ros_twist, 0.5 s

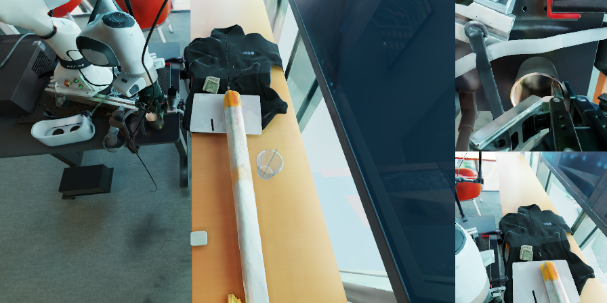R 284 -208 112, 1 -7 -100, 100 9 1, 8. Camera 511 -707 763, 3 45 -89, 100 -6 0

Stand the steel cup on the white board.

twist: {linear: {x: 0.133, y: 0.009, z: 0.033}, angular: {x: 0.00, y: 0.00, z: 0.00}}
gripper: {position: 0.000}
